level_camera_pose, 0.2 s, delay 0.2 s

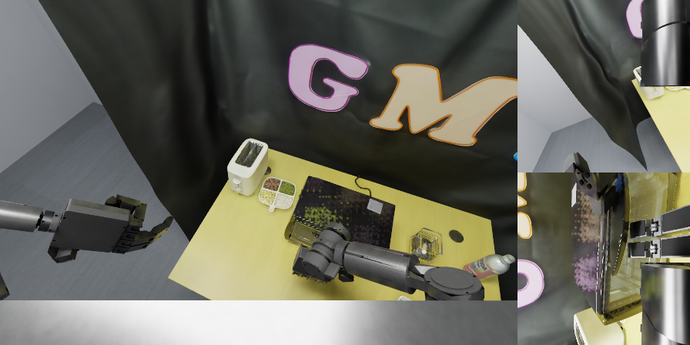R 249 838 309, 40 18 90, 70 -70 -18, 47, tips -107 -44 147, -123 -92 148, -102 -113 149, -51 -80 41, -34 -101 42. L -401 603 320, -29 33 90, 96 4 29, 168, tips -105 4 160, -203 186 113, -182 211 113, -47 84 40, -29 104 40. Base. Camera 1035, 0 81 59, 100 0 0
R562710327540518590570430482047t500500500i500500500m500500500r500500500l500500500 L400651330471533590596504529168t500500500i500500500m500500500r500500500l500500500 B500500500

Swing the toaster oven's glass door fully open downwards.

R562710328540518590570430483044r500500499l500500499
